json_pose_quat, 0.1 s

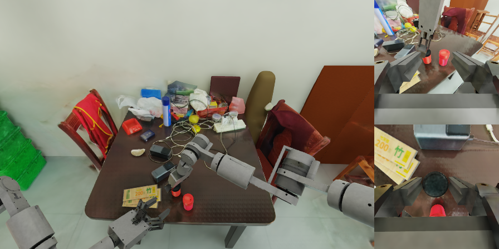R 549 59 77, 23 19 -96, 64 -77 0, 52. L 408 105 172, 68 -57 -46, -64 -77 0, 60. Base. Camera 105 -1 900, 73 0 -68, -1 -100 0
{"right": {"position": [0.549, 0.059, 0.077], "rotation": [0.051, -0.929, -0.338, -0.140], "gripper": 0.052}, "left": {"position": [0.408, 0.105, 0.172], "rotation": [0.180, 0.802, -0.290, 0.490], "gripper": 0.060}, "base": [0.000, 0.000, 0.000]}

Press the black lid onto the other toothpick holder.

{"right": {"position": [0.549, 0.060, 0.075], "rotation": [0.054, -0.929, -0.339, -0.139], "gripper": 0.041}, "left": {"gripper": 0.061}}
